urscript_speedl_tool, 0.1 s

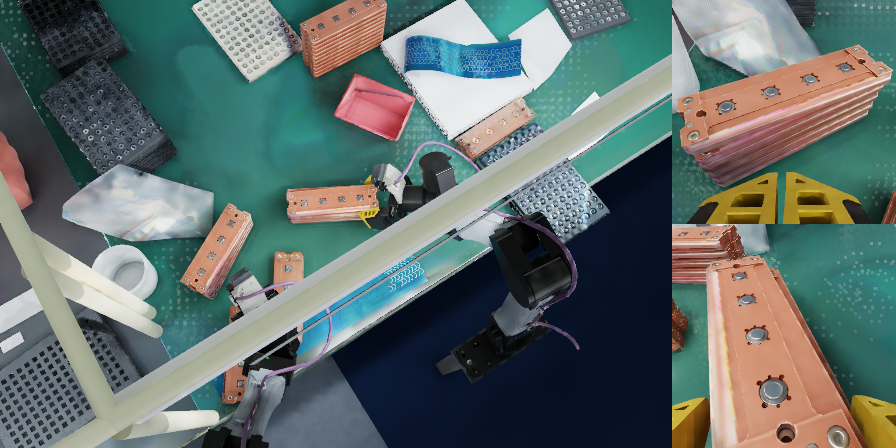R 65 1265 445, -90 40 15, 22 12 97, 69. L -194 1247 252, -55 42 72, 80 1 60, 0. Camera 1349, 0 96 29, 100 0 0

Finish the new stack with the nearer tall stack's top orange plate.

speedl(in_tool([0.000, 0.000, 0.000, 0.00, 0.00, 0.00]), a=5) # right
rq_move(140) # right
speedl(in_tool([0.000, 0.000, 0.000, 0.00, 0.00, 0.00]), a=5) # left
rq_move(255) # left
